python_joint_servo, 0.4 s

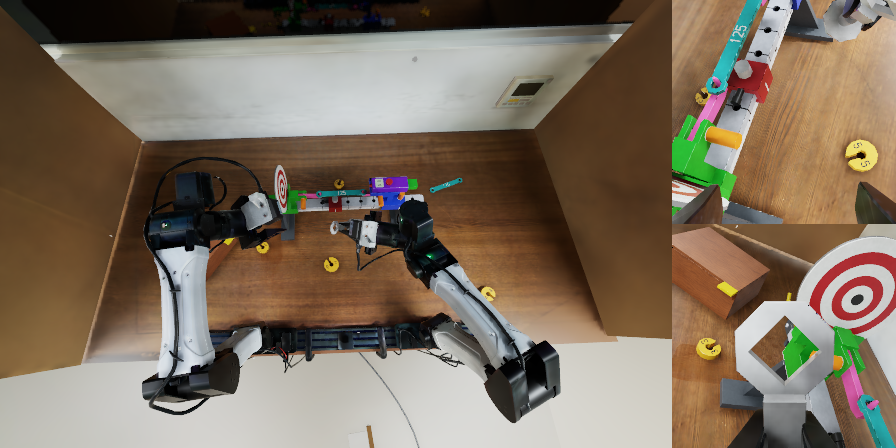R joints 24 67 43 2 -45 -42, 269 2 269, 31 92 -25, 87 -17 45, 14. L joints 6 77 87 -79 46 73, 273 158 321, 32 -69 -65, -94 -31 -13, 54. Camera 40 22 909, 35 0 -94, -3 -100 -1
right.servo_j([0.415, 1.175, 0.758, 0.043, -0.792, -0.729])
right.gripper.move(0.014)
left.servo_j([0.105, 1.344, 1.525, -1.379, 0.810, 1.276])
left.gripper.move(0.054)

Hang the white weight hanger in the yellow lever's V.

right.servo_j([0.408, 1.147, 0.774, 0.028, -0.809, -0.732])
right.gripper.move(0.000)
left.servo_j([-0.060, 1.362, 1.516, -1.359, 1.027, 1.718])
left.gripper.move(0.053)
